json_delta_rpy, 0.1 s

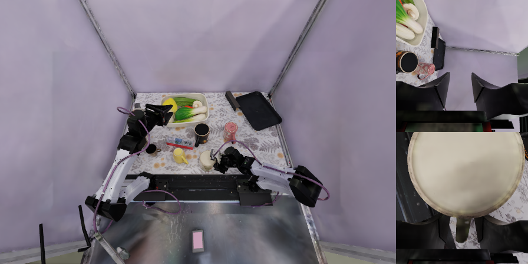R 123 -90 39, 21 71 -67, 96 -29 0, 47. L 293 160 378, 90 -39 -19, 17 -10 98, 45. Camera -181 11 972, 51 1 -86, 1 -100 -1

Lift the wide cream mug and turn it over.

{"right": {"position": {"x": -0.1, "y": -1.9, "z": 2.5}, "grip": 0.49}, "left": {"grip": 0.53}}
